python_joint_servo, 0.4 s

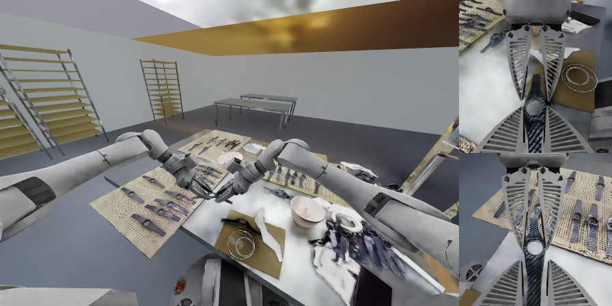R joints -27 -39 -48 -112 19 -55 55, 340 65 126, 7 66 -75, 99 -10 0, 38. L joints 25 59 47 -96 -22 20 -77, 344 111 134, -5 -66 -75, -100 8 0, 31. Base. Camera -120 25 613, 87 -1 -49, 1 -100 3
right.servo_j([-0.475, -0.689, -0.845, -1.958, 0.331, -0.965, 0.967])
right.gripper.move(0.038)
left.servo_j([0.438, 1.025, 0.829, -1.672, -0.382, 0.343, -1.343])
left.gripper.move(0.031)
base.move(0.000, 0.000, 0.000)

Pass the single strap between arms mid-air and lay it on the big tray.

right.servo_j([-0.478, -0.688, -0.846, -1.956, 0.331, -0.965, 0.965])
right.gripper.move(0.012)
left.gripper.move(0.020)
base.move(0.000, 0.000, -0.001)
